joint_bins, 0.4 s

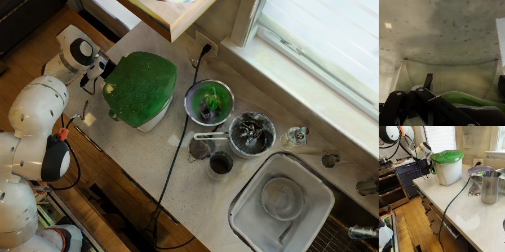R joints 20 35 19 -90 -51 98 135, 601 227 39, 17 -66 -73, 97 23 2, 83. Camera 413 -283 1130, 22 21 -95, 70 -71 0

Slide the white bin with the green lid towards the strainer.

128 128 127 127 128 128 128 254
